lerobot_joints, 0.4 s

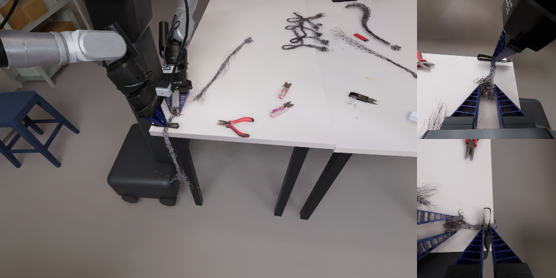R joints 34 -61 39 -140 13 58 -22, 101 -278 25, 40 -4 -92, -6 -100 1, 16. L joints -38 20 -94 -92 -10 19 50, 118 -196 10, 5 -85 -53, -100 -6 0, 33. Camera 365 -774 552, -15 63 -76, 99 12 -10
{"right_j1.pos": 33.5, "right_j2.pos": -61.0, "right_j3.pos": 38.8, "right_j4.pos": -140.1, "right_j5.pos": 13.0, "right_j6.pos": 57.8, "right_j7.pos": -22.4, "right_grip.pos": 15, "left_j1.pos": -37.8, "left_j2.pos": 19.7, "left_j3.pos": -93.7, "left_j4.pos": -92.2, "left_j5.pos": -9.7, "left_j6.pos": 18.7, "left_j7.pos": 49.5, "left_grip.pos": 32}

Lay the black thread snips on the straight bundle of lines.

{"right_j1.pos": 33.5, "right_j2.pos": -60.7, "right_j3.pos": 39.0, "right_j4.pos": -139.7, "right_j5.pos": 13.3, "right_j6.pos": 57.6, "right_j7.pos": -22.4, "right_grip.pos": 0, "left_j1.pos": -37.8, "left_j2.pos": 19.7, "left_j3.pos": -93.7, "left_j4.pos": -92.2, "left_j5.pos": -9.7, "left_j6.pos": 18.7, "left_j7.pos": 49.5, "left_grip.pos": 27}
